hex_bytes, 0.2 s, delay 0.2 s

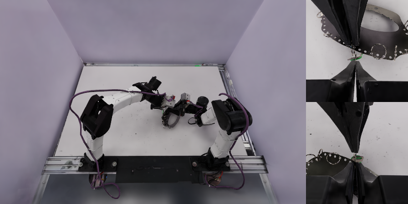R 102 762 409, -99 4 16, 16 0 99, 2. L 60 760 414, 67 74 -8, -26 13 -96, 3. Camera 854, 0 86 52, 100 0 0

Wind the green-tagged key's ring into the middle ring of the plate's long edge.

7FA7F8801800800800FFF8017FC800804800803FFF
